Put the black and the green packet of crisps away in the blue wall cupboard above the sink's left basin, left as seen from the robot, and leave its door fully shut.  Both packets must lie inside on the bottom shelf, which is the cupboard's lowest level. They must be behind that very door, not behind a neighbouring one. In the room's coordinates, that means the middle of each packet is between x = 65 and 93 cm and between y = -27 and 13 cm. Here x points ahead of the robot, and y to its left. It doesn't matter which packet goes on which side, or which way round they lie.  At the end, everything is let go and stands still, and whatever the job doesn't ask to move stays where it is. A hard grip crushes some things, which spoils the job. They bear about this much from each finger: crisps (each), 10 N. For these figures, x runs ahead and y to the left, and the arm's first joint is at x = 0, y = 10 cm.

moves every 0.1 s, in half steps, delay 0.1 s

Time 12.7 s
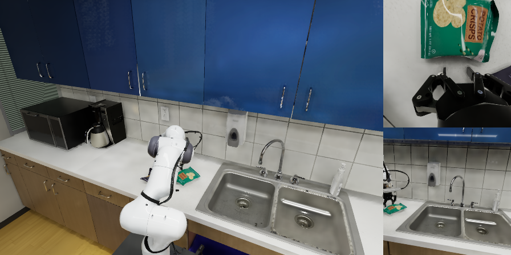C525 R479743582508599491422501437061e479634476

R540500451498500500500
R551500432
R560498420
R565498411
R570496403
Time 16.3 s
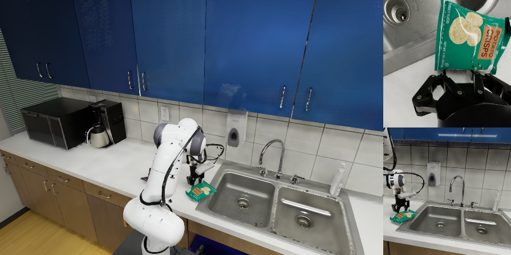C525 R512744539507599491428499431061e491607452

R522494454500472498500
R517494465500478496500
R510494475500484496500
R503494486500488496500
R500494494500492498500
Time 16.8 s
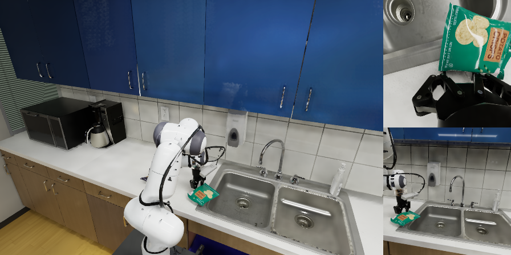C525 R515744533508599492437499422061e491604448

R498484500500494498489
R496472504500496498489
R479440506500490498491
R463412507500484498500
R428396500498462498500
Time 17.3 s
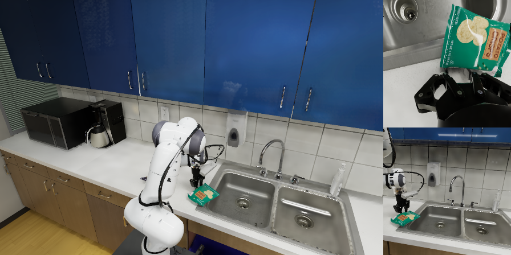C525 R514740534509599494441501420050e489602446

R398388492496444498500
R375402484494428498500
R365416479494418498500
R363434477494414498500
R365446477494412498500
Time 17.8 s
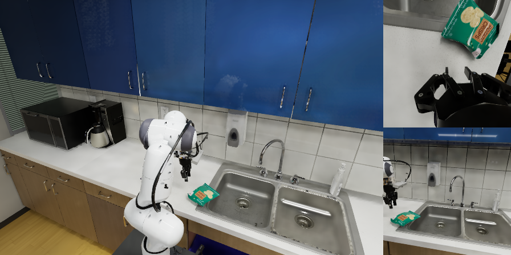C525 R494723536511599500476503403050e480594437

R365456479494410496500
R365460483494410496500
R365464487496410496500
R364464491498410498500
R364468493498410498500
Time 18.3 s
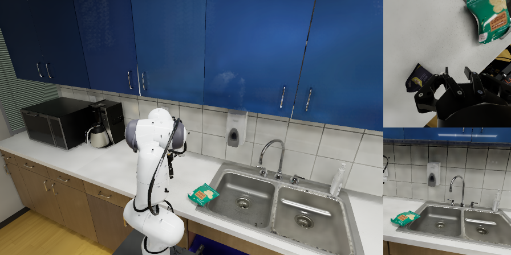C525 R468716534510599505533501406050e470590430

R364472495500410498500
R364478499500410498500
R361484501500410500500
R373494502500418500500
R385500505500426500500
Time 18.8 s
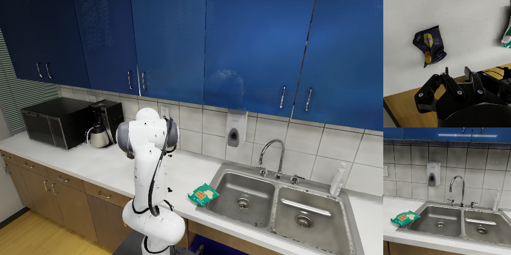C525 R442712532507599509580500440050e464589427

R417510510500446502500
R441520513500464502500
R467520517500480502500
R481516519500488502500
R486508519500494502500
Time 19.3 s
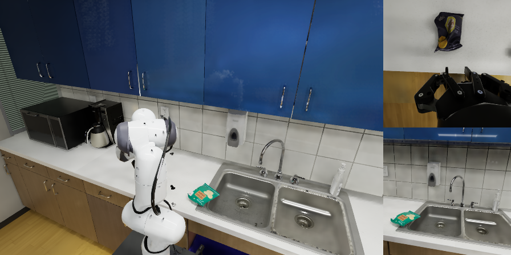C525 R430714531505599511593499464050e463590428

R488502519
R488498519
R488498521
R489498517
R491500513
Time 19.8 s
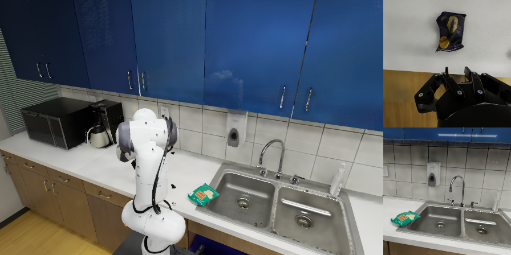C525 R430714532505599511594499466050e464590429

R494502506
R498502502
hold
R504498496
R504498496
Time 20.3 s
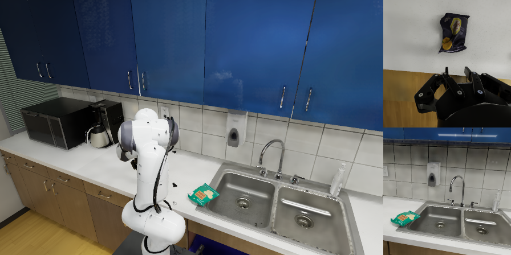C525 R428715534503599511594501467050e465591432

R502498496
R502498496
R502498496
R504498496
R504498496
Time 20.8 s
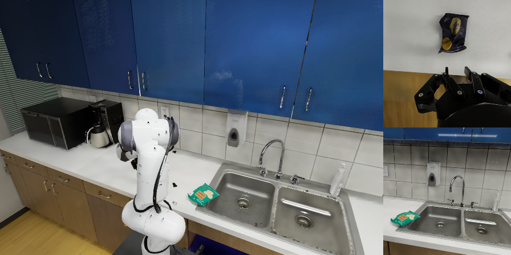C525 R428715534503599511594501466050e465591432

R504498496
R504498496
R504498496
R504498496
R502498496
R502498498
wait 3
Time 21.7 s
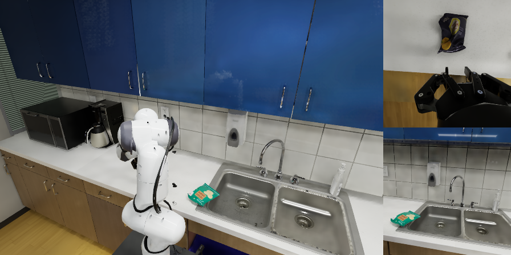C525 R429715533504599511594500466050e465591432

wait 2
R498508502
R498516506
R495542514
R490566521
R484600525
R478624530501500508500
R474628530501500510500
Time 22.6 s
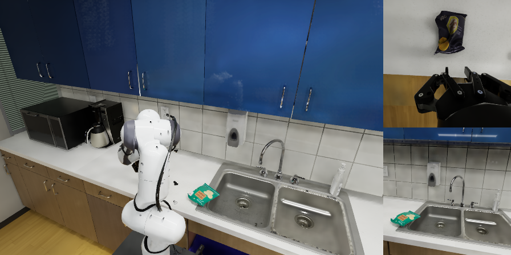C525 R430721533508599511594496466050e466593436

R474624528501500510500
R474600526499500510500
R476576526501500508500
R479548536501502508500
R486528545504504506500
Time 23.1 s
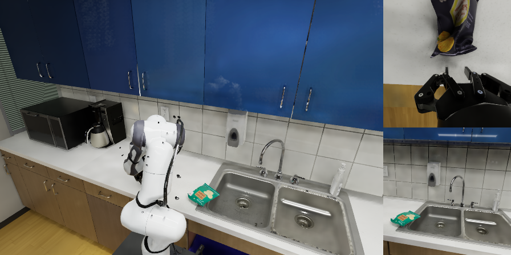C525 R430739534506599509594497466050e470601449

R491516565504510506500
R498514580504518504500
R501516592502530504500
R502520598500540504500
R500524600498550504500
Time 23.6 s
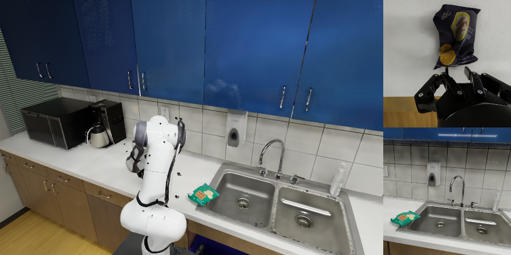C525 R431739545506599512590500456050e471604454

R500526602498558504500
R500528600498564504500
R502528598498566504500
R509528595498568504500
R515528593498570504500
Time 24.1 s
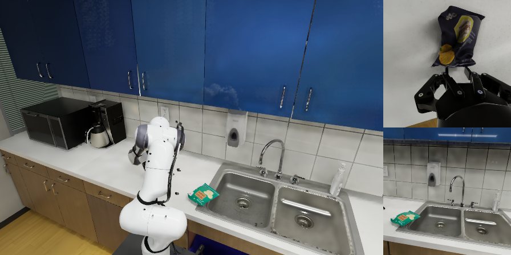C525 R435738561509599510568501427050e469612462

R527528590498570504500
R533530587500570504500
R546530582502570504500
R556530577504568504500
R569528568504564504500
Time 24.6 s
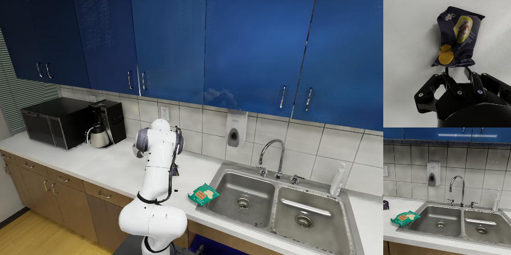C525 R443738576512599507530503405050e468620469

R578526560506560504500
R587526547504554504500
R591526537504550506500
R598526526502544506500
R601526518502540506500
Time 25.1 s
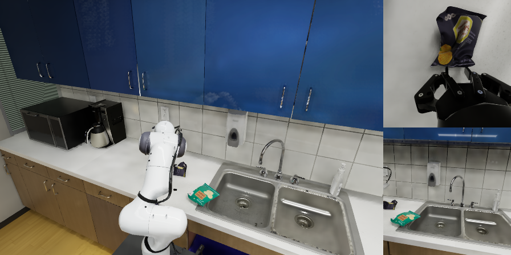C525 R460738585513599507495508400050e471625472

R600526508500534504500
R596526501498530504500
R591526495496524504500
R587526491496522504500
R583528486494518504500
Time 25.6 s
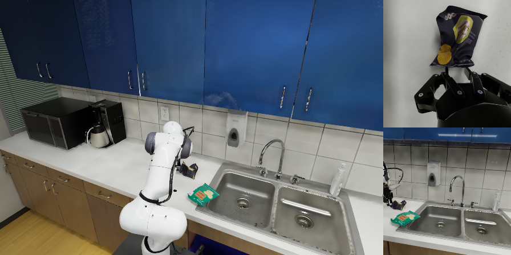C525 R481738585513599505475508404050e477626472

R579528484494516504500
R578526482494514504500
R576526480494512504500
R574524480494510504500
R572524478492510503500
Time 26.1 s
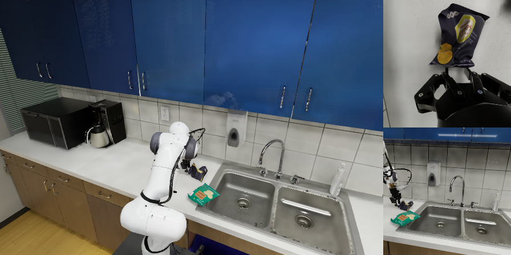C525 R498739581513599502465506407050e483626471

R570524475492508505500
R570522475494506506500
R568522477494504506500
R568522475494502506500
R558522478494500506500
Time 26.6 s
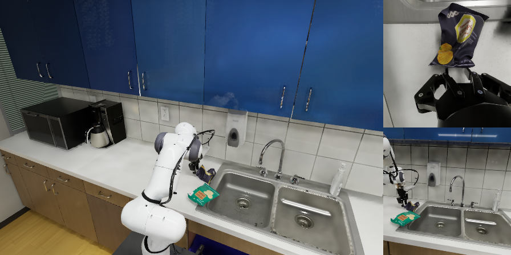C525 R513739576513599498457504410050e488626469

R550522482494500504500
R533520487496498504500
R521520492496498504500
R508520497496496504500
R500520500496496504500
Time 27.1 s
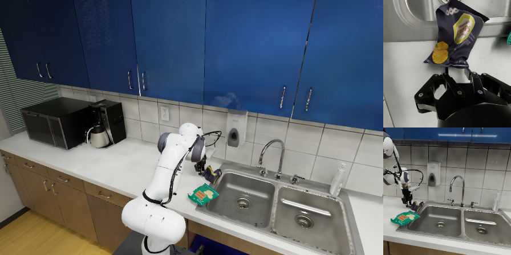C525 R522739573513599496454502411050e492626468

R498520502498494504500
R498520502498494504500
R498520502498494504500
R498520502498494504500
R498520504498496504500
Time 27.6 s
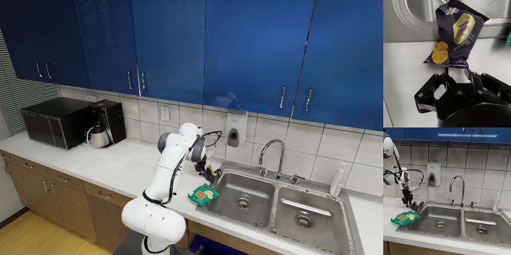C525 R522740573512599496455502411050e492626468

R500516504
R500512506
R500504506
R498500504
R498496502
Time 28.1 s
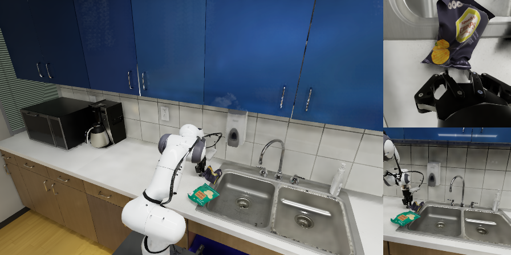C525 R522743573511599495457500410050e492628469

R500496498
R500496496
R502498496
R500498496
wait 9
R502498494
R505498490
R511498483
R518500475
R524500470
